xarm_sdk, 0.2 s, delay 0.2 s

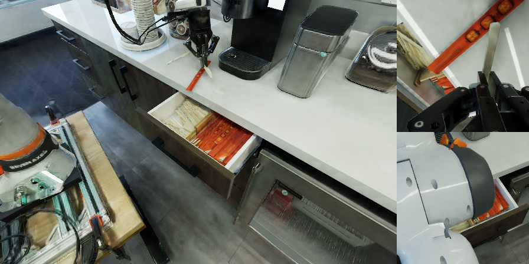R 593 -15 71, -11 -32 -94, 97 -25 -2, 9. Camera 190 -531 451, 38 53 -76, 80 -60 -2
arm.set_servo_cartesian([593.2, -14.7, 71.0, -178.5, 19.6, 75.8])
arm.set_gripper_position(86)

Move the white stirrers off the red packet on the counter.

arm.set_servo_cartesian([593.4, 3.5, 73.1, -179.8, 19.8, 96.9])
arm.set_gripper_position(4)
